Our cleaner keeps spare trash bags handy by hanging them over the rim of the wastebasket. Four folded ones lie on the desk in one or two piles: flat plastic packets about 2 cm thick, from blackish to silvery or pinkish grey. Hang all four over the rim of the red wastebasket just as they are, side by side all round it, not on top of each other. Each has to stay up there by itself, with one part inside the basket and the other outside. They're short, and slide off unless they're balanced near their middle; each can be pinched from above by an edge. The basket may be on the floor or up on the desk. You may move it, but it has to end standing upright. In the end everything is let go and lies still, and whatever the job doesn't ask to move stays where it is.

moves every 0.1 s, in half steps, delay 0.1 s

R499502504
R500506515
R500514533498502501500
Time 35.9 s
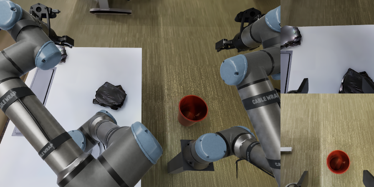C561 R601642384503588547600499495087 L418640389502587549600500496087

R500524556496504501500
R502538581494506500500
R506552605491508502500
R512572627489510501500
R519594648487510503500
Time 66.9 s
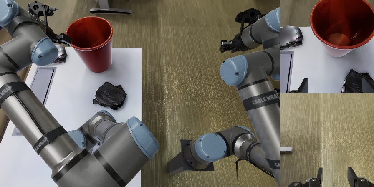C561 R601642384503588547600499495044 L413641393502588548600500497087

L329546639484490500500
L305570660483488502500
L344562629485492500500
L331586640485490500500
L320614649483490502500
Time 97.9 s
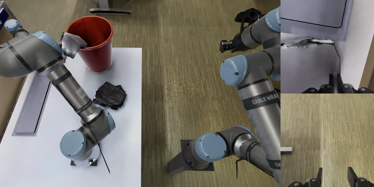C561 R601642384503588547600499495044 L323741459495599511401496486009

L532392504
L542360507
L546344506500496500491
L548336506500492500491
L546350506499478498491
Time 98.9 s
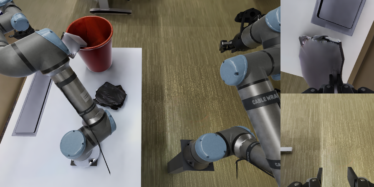C561 R601642384503588547600499495044 L334705461496599509405499467009

L571424521494438492491
L574428524494438492491
L578432527494438492491
L580434527493438494491
L582436528493436494491
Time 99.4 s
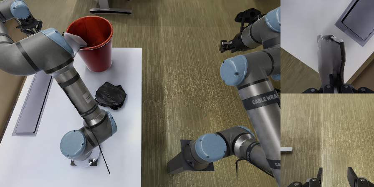C561 R601642384503588547600499495044 L344694464497600506421501439009

L582438528493436494491
L582442528493436494491
L584444528493436494491
L584444528493436496491
L584444528495436497491
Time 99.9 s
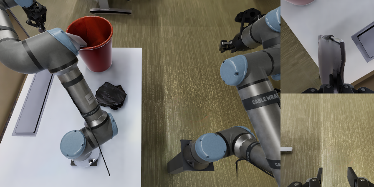C561 R601642384503588547600499495044 L356683468499600502446501416009

L584444528496436499491
L584444528498436499491
L584444528498436499491
L586444529500436500491
L585444531500436500491
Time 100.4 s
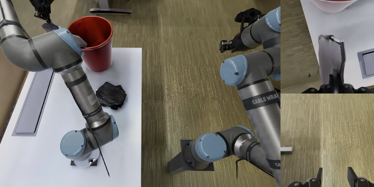C561 R601642384503588547600499495044 L368674473500600500476500403009

L585444531500436500491
L583442530498436499491
L584442528498436499491
L584442528501436498491
L584444528504438499491
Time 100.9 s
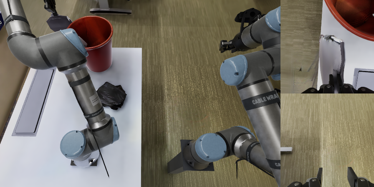C561 R601642384503588547600499495044 L381665477500600500510500400009

L582444528508438500491
L581444530511438499491
L579444529515438500491
L579444529517438498491
L574446526517442498491
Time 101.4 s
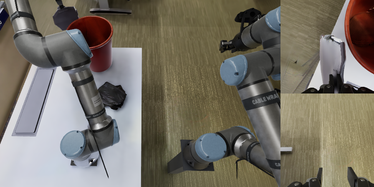C561 R601642384503588547600499495044 L393656481499600504542504409009

L570444525518446496491
L551460518511462497491
L536474512507474498491
L521484508504486499491
L512492503502494499491
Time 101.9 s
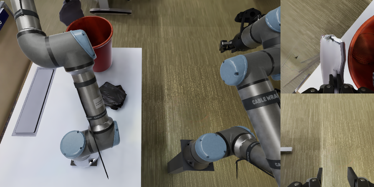C561 R601642384503588547600499495044 L402649484498599511562510423009

L506498502
hold
hold
hold
hold
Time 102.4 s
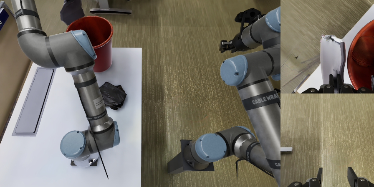C561 R601642384503588547600499495044 L403648485498599512564510424009

hold
hold
hold
hold
hold
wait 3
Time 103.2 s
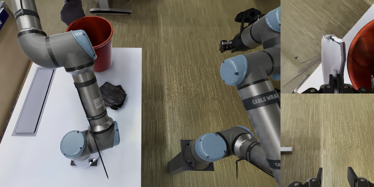C561 R601642384503588547600499495044 L403648485499599512564510424009

hold
hold
hold
hold
hold
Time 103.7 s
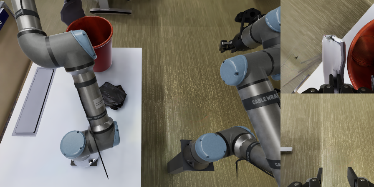C561 R601642384503588547600499495044 L403648485499599512564510424009

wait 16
L508504492498500501491
L515508483493500502491
L524510473491500504491
L531512467489500503491
L531512467489500503491
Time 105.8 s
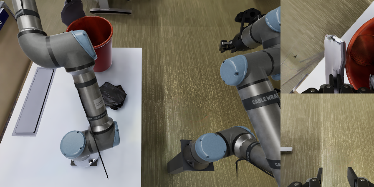C561 R601642384503588547600499495044 L404649483498599510564509424009

L532512465487500503491
L532512465487500503491
L532514463487500503491
L534514464487500503491
L532512465489500503491
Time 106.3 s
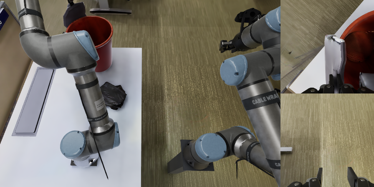C561 R601642384503588547600499495044 L408651478496600504564505423009

L532514465489500503491
L532514465489500503491
L532516465487500503491
L534516464487500503491
L532516465487500503491
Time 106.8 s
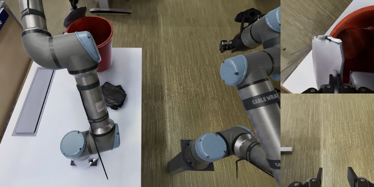C561 R601642384503588547600499495044 L413653473495600498564502423009

L531518467489500501491
L529522466491500502491
L529526468491500502491
L529528468491500502491
L528526472493500502491
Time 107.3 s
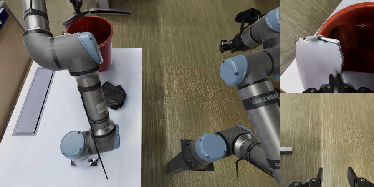C561 R601642384503588547600499495044 L417656468494599492564498423009

L526528474
L525532476
L523534475
L523536477
L522536479
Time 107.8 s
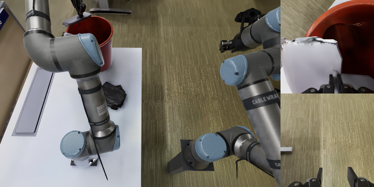C561 R601642384503588547600499495044 L421661464493599489564496423009

L522536479
L520538478
L520540478
L520540478
L520538480
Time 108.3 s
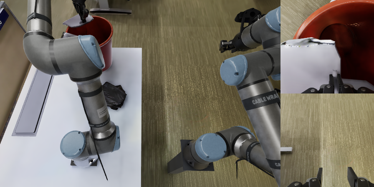C561 R601642384503588547600499495044 L423667461493599489564496423009

L516532486
L513528489
L508518492
L505512495
L505506497500500500514
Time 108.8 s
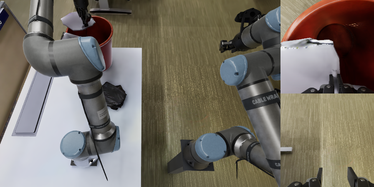C561 R601642384503588547600499495044 L425671459493599489564497423009

L504504499500500500513
L504502499500500500513
L502500499500500500513
L502500501500500500510
hold
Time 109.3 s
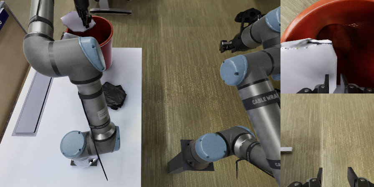C561 R601642384503588547600499495044 L426672459493599489564496423022

hold
hold
hold
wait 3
L481484518503498497540
L464468534505496495540
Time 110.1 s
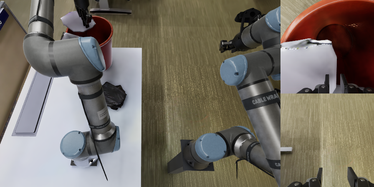C561 R601642384503588547600499495044 L426672459493599489564497423022

L439446559510494492540
L421428574515492491540
L425444571513492491540
L434466561512494493540
L446488548510494494526
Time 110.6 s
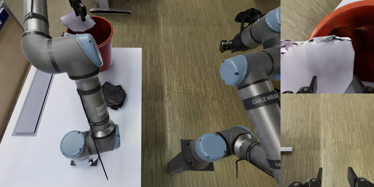C561 R601642384503588547600499495044 L418664467496600494566498425062

L454504540507496496525
L460512535507496496520
L467514531505496497507
L475522524
L481530518
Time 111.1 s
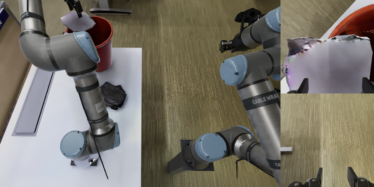C561 R601642384503588547600499495044 L411664473499600498568499427087

L486538513
L490538508
L493544504
L496546501
L496544499
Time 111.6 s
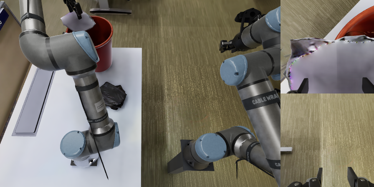C561 R601642384503588547600499495044 L410669475499600499568500427087

L498540499
L499534498
L499528498
L499524498
L499518498502500501488
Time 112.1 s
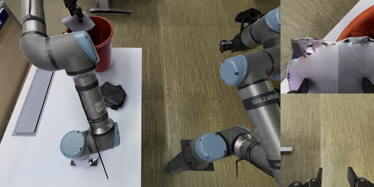C561 R601642384503588547600499495044 L409675476499600499569500427087

L499512498502500501488
L499506498502500499479
L499502498501500498479
L499498498500500500479
L499496498500500500484
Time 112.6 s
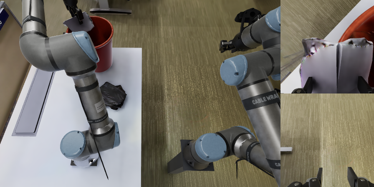C561 R601642384503588547600499495044 L409677475500600500568500427073

L499494498500500500489
L498494499500500500493
L498490499500500500512
L500488500500500500515
L500466500500500500515
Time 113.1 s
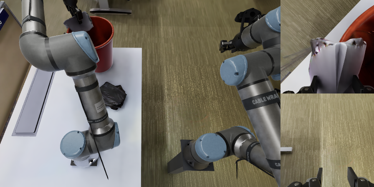C561 R601642384503588547600499495044 L409676475500600500568500427060

L500446500500500500516
L501418498500506500473
L503396497500512500466
L515396481500522500466
L529402466500530500466
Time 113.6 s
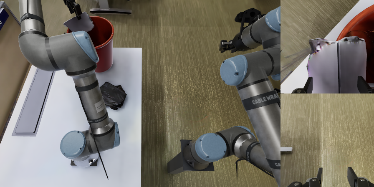C561 R601642384503588547600499495044 L409667475500600500567500426070

L538420456500532500476
L546434452500530500491
L534452464500522500500
L526472474500514500500
L514486485500508500500
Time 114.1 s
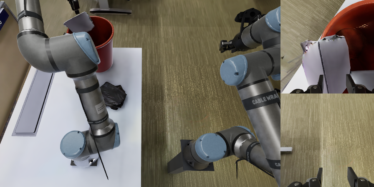C561 R601642384503588547600499495044 L414656470500600500556500417041

L508492492
L505496495
L503496497
hold
hold
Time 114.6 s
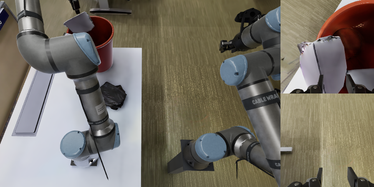C561 R601642384503588547600499495044 L416654468500600500553500415041

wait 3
L500502500500502500500
L504500493500506500500
L510498484500514500500
L519494474500522500500
L527492461500532500500
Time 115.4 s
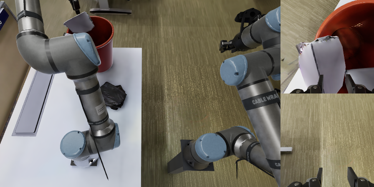C561 R601642384503588547600499495044 L416654467500600500551500414041

L535492447500542500500
L542492434500552500500
L550492420500560500500
L555494407500568500500
L560498396500576500500
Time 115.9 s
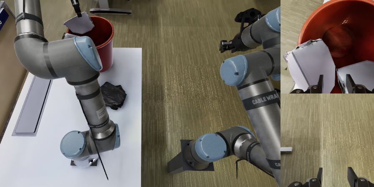C561 R601642384503588547600499495044 L422653459500600499530499405041

L563502384500582500500
L568508375500586500500
L568516365500590500500
L569522357500594500500
L568530350500596500500
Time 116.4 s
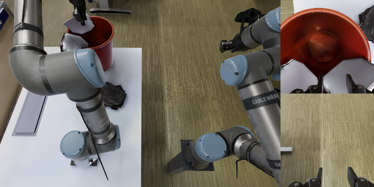C561 R601642384503588547600499495044 L431653441500600499488499401041

L567538346500598500500
L566546342500598500500
L564554341500598500500
L560562340500598500500
L556568343500596500500
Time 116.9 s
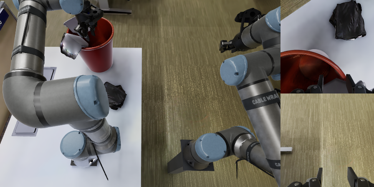C561 R601642384503588547600499495044 L442659418500600499441499419041

L553572346501594498500
L547576353501590498500
L543578360501584498500
L538578369500578500500
L535574381500572500500
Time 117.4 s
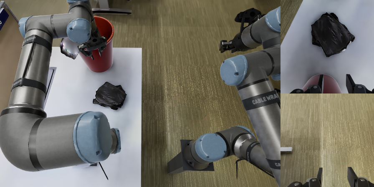C561 R601642384503588547600499495044 L449669395500600500410500456041

L530570394500566500500
L524564407500558500500
L520556423500548500500
L514546438500538500500
L512534455500526500500
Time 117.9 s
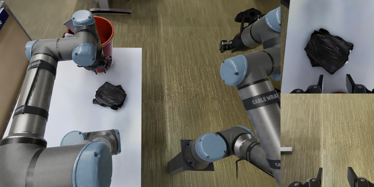C561 R601642384503588547600499495044 L454680380500600500401500487041

L507522473500518500500
L504512485500510500500
L502506492
hold
hold
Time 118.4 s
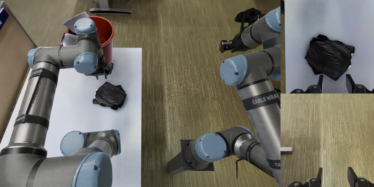C561 R601642384503588547600499495044 L455683375500600499400500497041

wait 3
L498506508500502500500
L492526521500510500500
L483556541500520500500
L472592561500534500500
L459626576500546500500
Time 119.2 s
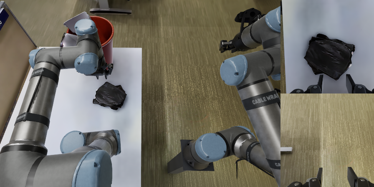C561 R601642384503588547600499495044 L454686377500600500400500501041

L452656582500556500500
L444678580500564500500
L441692569500568500500
L440694555500570500500
L444686539500568500500
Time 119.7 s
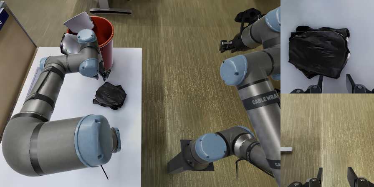C561 R601642384503588547600499495044 L447709389500600500405500530041

L450668524500562500500
L460640512500552500500
L470604505500538500500
L479568501500524500500
L488538499500514500500
